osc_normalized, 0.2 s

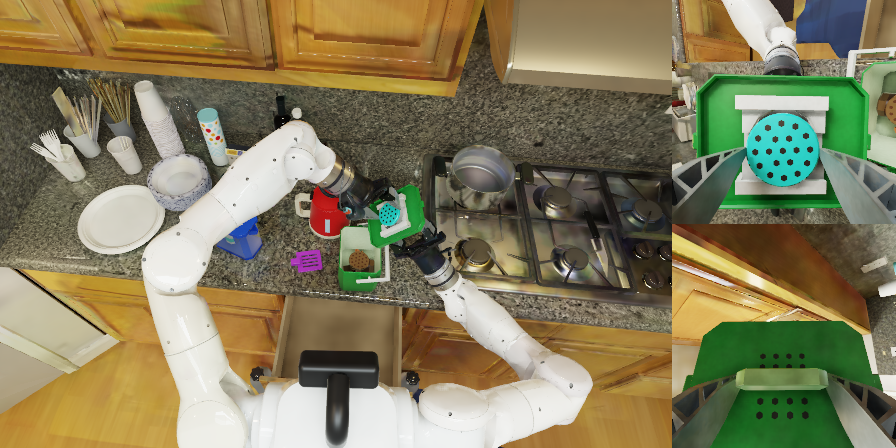R 479 -145 265, 47 63 62, 2 69 -72, 64. L 475 -111 300, 0 -70 -71, 2 71 -70, 59. Camera -104 6 1113, 55 1 -83, 3 -100 1

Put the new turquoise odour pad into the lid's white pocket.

[-0.001, 0.001, 0.002, 0.000, 0.000, 0.000, 0.42, 0.002, -0.014, -0.016, 0.003, -0.002, 0.000, 0.53]
